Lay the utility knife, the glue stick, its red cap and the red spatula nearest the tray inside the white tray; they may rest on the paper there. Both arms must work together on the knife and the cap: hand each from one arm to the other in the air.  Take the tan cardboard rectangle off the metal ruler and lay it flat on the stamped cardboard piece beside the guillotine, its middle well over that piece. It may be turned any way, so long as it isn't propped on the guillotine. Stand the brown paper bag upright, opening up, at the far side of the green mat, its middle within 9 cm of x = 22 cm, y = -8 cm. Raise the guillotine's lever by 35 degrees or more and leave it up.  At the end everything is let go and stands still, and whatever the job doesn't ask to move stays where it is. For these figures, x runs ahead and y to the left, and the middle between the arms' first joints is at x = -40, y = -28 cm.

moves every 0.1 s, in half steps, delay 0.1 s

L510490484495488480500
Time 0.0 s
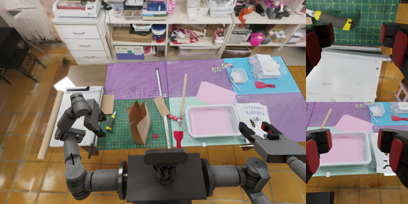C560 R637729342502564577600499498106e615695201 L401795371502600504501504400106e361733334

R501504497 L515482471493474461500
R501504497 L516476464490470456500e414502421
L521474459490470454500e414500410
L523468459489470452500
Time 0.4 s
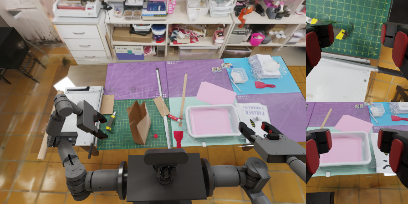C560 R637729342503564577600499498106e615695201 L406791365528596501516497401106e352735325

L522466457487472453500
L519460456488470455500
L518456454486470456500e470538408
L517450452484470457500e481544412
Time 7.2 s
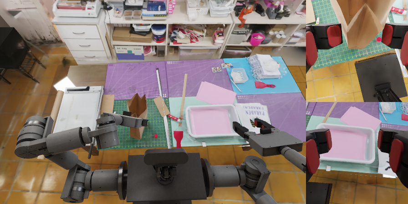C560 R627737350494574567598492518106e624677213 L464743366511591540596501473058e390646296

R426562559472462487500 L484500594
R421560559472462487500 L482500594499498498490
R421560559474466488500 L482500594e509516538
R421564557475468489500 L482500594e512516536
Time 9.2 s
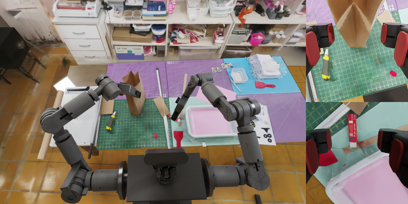C560 R539803400490599505551501586106e584671336 L455754416514590541596498473106e393659322

hold
hold
hold
hold
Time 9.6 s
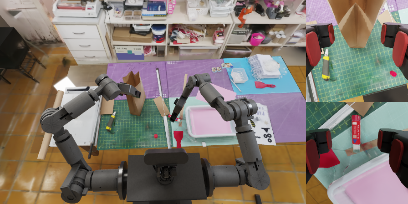C560 R539803399490599505551501586106e583674337 L455754416514590541596498473106e393659321

hold
R509518500500478500500 L493496475
R515536500500454500500 L486492447
R515550500499454498500 L482488438
R513554500499462498500 L483490440
R502564499500478500500 L456532452489500505500
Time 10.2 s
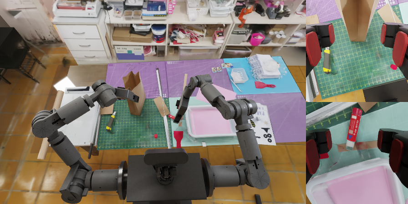C560 R543812400490599502523500597106e585678341 L451753404513591540596498473106e386657316

R496574500500492500500 L428576463479500507500
R494566501 L413598465475498507500
R494554501 L416598466475498507500
R496528500498500501460 L419594467477498508500
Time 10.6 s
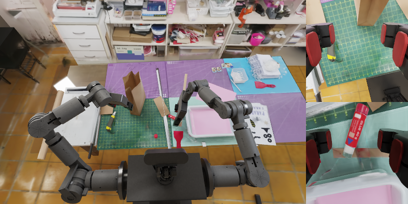C560 R542824400489599502520501598106e585684344 L438768397509596527596498474106e381661318

R499508498500500500460 L416594466477498507500
R500504500500500500460 L416596466478498506500
R498504501500500500460e510504507 L416594466479498507500e482534524
R498506501500500500477e511502506 L414594463478498506500e484536523
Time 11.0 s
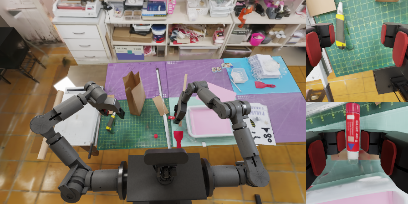C560 R541826401490599502519500598011e585687345 L417791389503600509597500475106e375670325

R504506503500500500488 L419592463480498505500
R500506500 L453554480488498503500
R500508500 L488516493
R500504500
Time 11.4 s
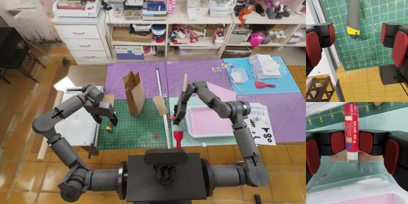C560 R541827401489599502519500598004e586687346 L406803384500600500597500477106e373676328

R500502500
R500484500
R499464498
R497448499
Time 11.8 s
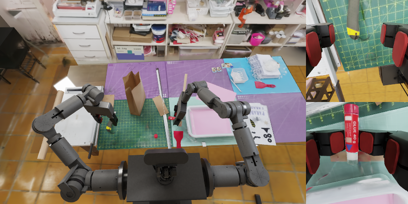C560 R541826400489599501519501598003e586687346 L406802384500600500597500477106e373675328

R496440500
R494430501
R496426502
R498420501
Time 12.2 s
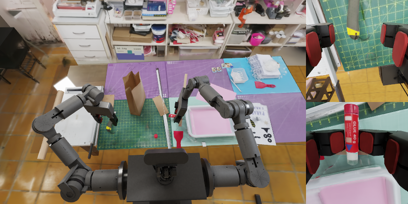C560 R541813401489599502519501598002e586681343 L406802384500600500597500477106e373675328

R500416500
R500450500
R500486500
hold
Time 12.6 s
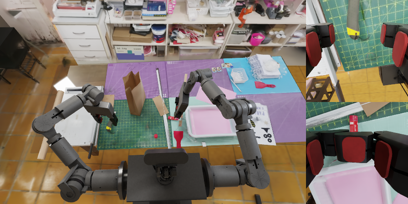C560 R540799401489599502519500598001e586676340 L406802384500600500597500477106e373675328

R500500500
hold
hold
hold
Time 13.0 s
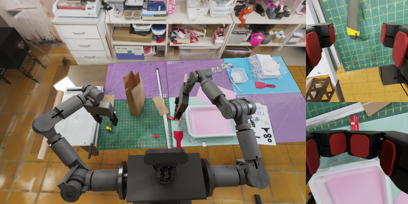C560 R540799400489599502519501598001e586677340 L406802384500600500597500477106e373675328

hold
R500510500500500500521
R502518499500500500521
R502520499500498500540
R502522499500498500517
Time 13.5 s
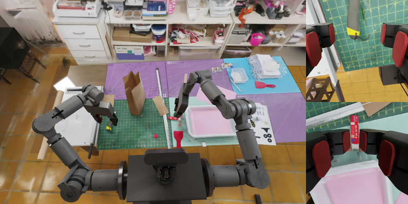C560 R540802401489599502519500598037e586677341 L406802384500600500597500477106e373675328

R499522498500500500527
R500522500500500500521
R502522499500498500525
R502522499500498500520
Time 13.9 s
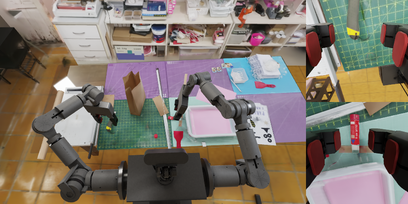C560 R540807400489599501518501598080e586678342 L406802384500600500597500477106e373675328

R502520499500500500526
R502522499500500500520
R502514499500498500506
hold
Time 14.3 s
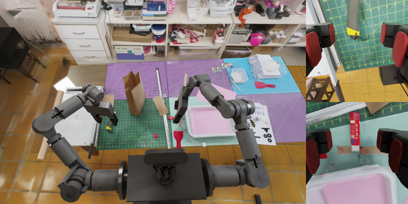C560 R540811400489599501518501598106e586680342 L406802384500600500597500477106e373675328

hold
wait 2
R496526500
R492552502
R494556501500498500500
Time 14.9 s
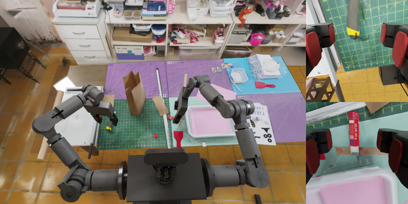C560 R540814401488599502518500598106e586681343 L406802384500600500597500477106e373675328

R495548503
R498540501
R499536498
R499520498
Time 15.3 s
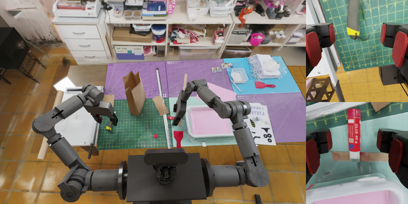C560 R539824401488599502517500599106e585687345 L406802384500600500597500477106e373675328

R499506498
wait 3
R500502500
R501504502
R500506500
R500506500
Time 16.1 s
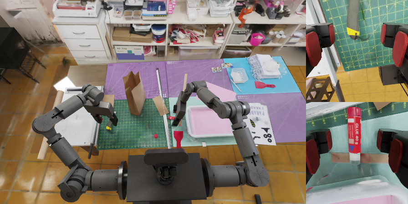C560 R539826400488599501517501599106e585688346 L406802384500600500597500477106e373675328

R500504500
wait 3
R500498500
R499496498
hold
hold
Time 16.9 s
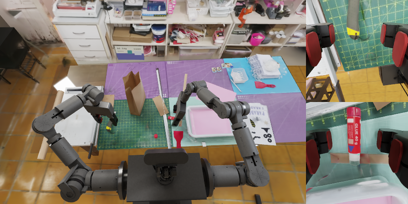C560 R539826400488599502517500599106e585688346 L406802384500600500597500477106e373675328

hold
R500502500500500500460
R500502500500500500460
R500502500500500500460
R500504500500500500460
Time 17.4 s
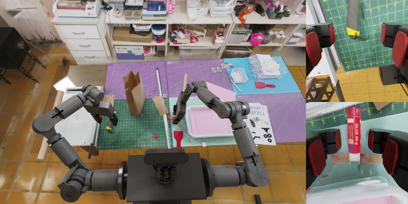C560 R539826400488599502517500599050e585688346 L406802384500600500597500477106e373675328

R500506500500500500476
R500506500500500500487
R498506501500500500495
R498508501
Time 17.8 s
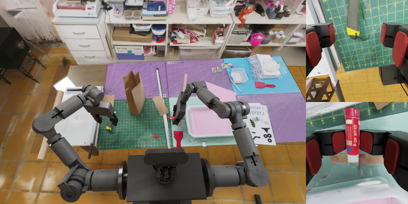C560 R539827400488599501517501599005e585688346 L406802384500600500597500477106e373675328

R500506500
hold
hold
hold
